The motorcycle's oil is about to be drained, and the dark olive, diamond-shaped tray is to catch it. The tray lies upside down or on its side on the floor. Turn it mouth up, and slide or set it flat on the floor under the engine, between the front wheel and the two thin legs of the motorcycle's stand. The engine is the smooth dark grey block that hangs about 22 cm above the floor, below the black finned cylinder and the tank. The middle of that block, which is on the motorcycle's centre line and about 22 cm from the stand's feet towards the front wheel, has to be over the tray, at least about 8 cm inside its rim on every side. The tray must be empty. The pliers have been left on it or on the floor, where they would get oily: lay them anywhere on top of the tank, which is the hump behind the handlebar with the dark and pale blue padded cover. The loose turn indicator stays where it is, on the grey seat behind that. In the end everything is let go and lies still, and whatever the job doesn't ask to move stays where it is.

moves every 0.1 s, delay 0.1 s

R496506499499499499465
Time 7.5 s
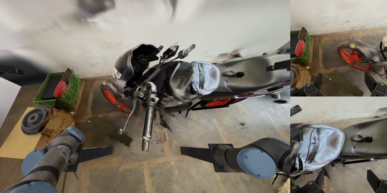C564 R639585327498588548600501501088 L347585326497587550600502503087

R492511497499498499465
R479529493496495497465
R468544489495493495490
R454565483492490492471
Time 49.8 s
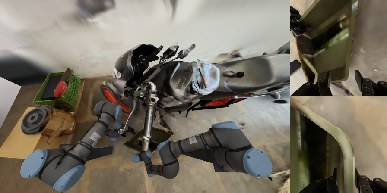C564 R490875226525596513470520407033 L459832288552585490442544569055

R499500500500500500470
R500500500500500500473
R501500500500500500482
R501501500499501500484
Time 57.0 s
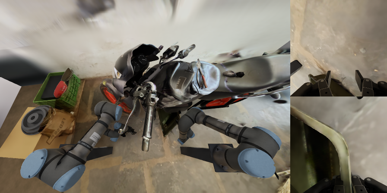C564 R611872328495594534561530426011 L459832288552585490442544569055

R537503525501495499490
R527502519500496500490
R520501514
R512500510
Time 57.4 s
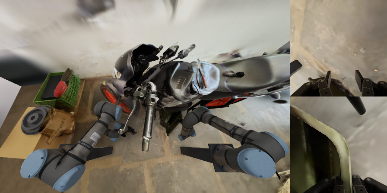C564 R620873333494594534564530430011 L459832288552585490442544569055

R507499507
R504499505
R502499504
R501499503
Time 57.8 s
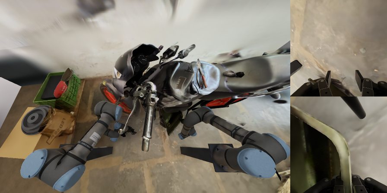C564 R622873335493594534565530430011 L459832288552585490442544569055

R501499503
R501499503
R501499502
R501499502
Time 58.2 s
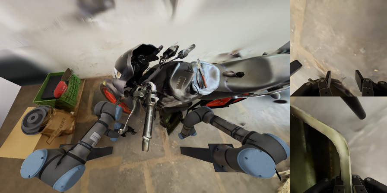C564 R622873335493594534565530430011 L459832288552585490442544569055

hold
hold
hold
hold
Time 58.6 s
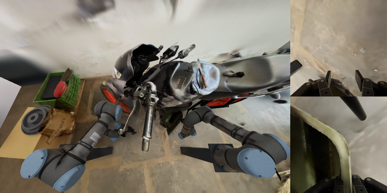C564 R623873336494594534565530430011 L459832288552585490442544569055

hold
R500501499
R500502499
R500503499
R500504499
R500505498
R500505498
R500505498
R500505498
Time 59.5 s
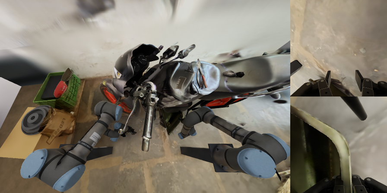C564 R622874336493594535565530430011 L459832288552585490442544569055

R500505498
R500505498
R500505498
R500506498
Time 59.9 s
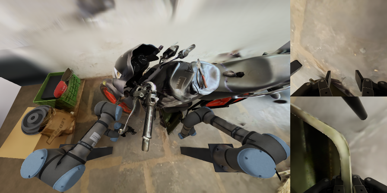C564 R622874336493594535565530430011 L459832288552585490442544569055

R500500500
R500500500
R500499500
hold
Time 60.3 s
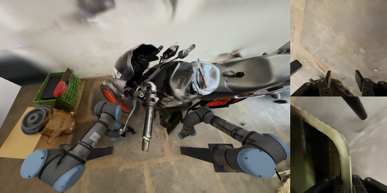C564 R622874336493594535565530430011 L459832288552585490442544569055

hold
hold
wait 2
R499500500501500500539
R499501500501500500539
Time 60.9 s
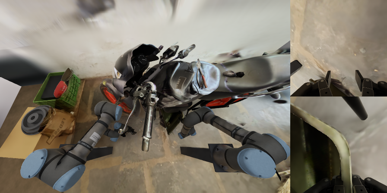C564 R622874336494594534565530430011 L459832288552585490442544569055

R500501500501500500539
R500500500501500500539
R500500499500500500537
R500500499500500500521
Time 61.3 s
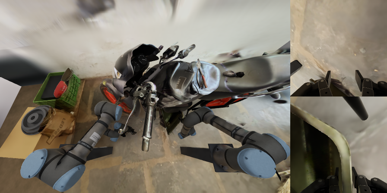C564 R622874337494593535565530431037 L459832288552585490442544569055

R500500499500500500507
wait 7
R500498500
R500496499
R501488497
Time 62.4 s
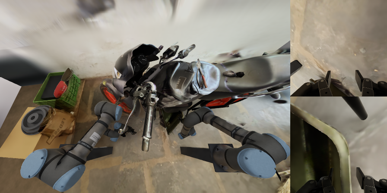C564 R622874336494594535565530430051 L459832288552585490442544569055

R500481496
R501472493
R501466490
R505462488
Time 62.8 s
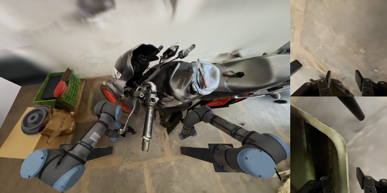C564 R623871334494594535565530430051 L459832288552585490442544569055

R508461486
R516464485
R524468483
R529474483
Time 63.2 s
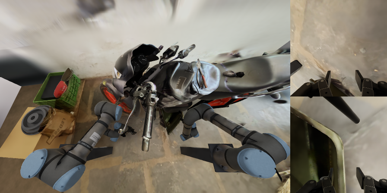C564 R625862331494594535565530430051 L459832288552585490442544569055

R533479484
R529485487
R524489490
R515493495
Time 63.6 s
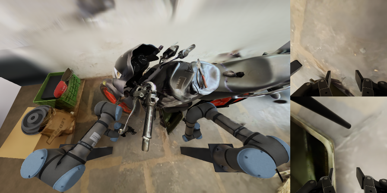C564 R632857326494594535565530430051 L459832288552585490442544569055

R509495498
R504497500
R502498501
R500499502
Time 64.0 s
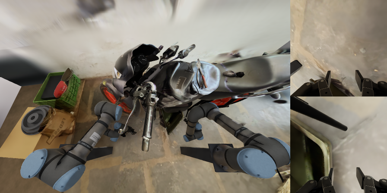C564 R635856325494594535565530430051 L459832288552585490442544569055

R500499502
R500499502
R500499502
hold
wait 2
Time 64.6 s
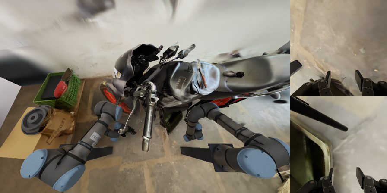C564 R636855325494593535565531431051 L459832288552585490442544569055

hold
hold
hold
hold
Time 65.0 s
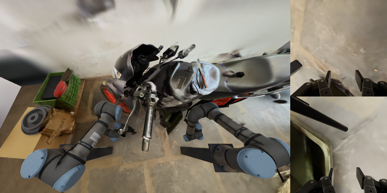C564 R636855325493593535565531431051 L459832288552585490442544569055

hold
hold
hold
hold
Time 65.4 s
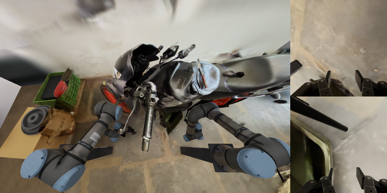C564 R636855325493593535565531431051 L459832288552585490442544569055

hold
hold
hold
hold
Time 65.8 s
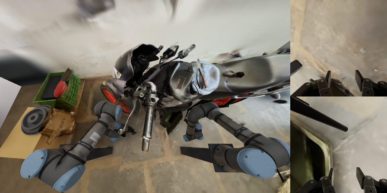C564 R636855325493593535565531431051 L459832288552585490442544569055

done
